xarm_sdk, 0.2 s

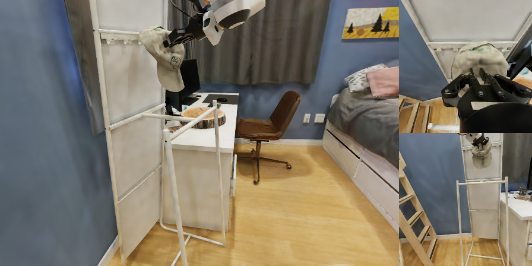R 786 234 541, 71 60 -36, 64 -77 -1, 26. Camera 11 470 519, 84 -38 -39, -42 -91 -2
arm.set_servo_cartesian([786.1, 234.2, 540.7, -178.3, -68.8, 38.3])
arm.set_gripper_position(249)

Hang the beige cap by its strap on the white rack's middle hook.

arm.set_servo_cartesian([791.9, 236.8, 536.2, -178.2, -68.9, 38.0])
arm.set_gripper_position(0)
